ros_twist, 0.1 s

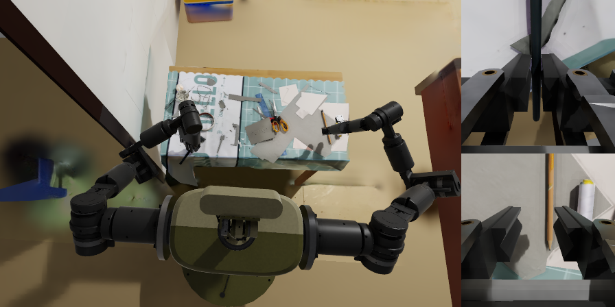R 464 -398 72, 29 7 -95, 21 -98 -1, 32. L 362 211 17, -12 7 -99, -50 -87 0, 9. Camera -34 23 1257, 30 1 -96, 6 -100 1

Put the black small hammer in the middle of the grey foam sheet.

right_twist: {linear: {x: -0.031, y: 0.148, z: 0.013}, angular: {x: 0.04, y: -0.07, z: 0.14}}
right_gripper: {position: 0.035}
left_twist: {linear: {x: 0.011, y: -0.023, z: 0.122}, angular: {x: -0.01, y: -0.04, z: 0.06}}
left_gripper: {position: 0.000}
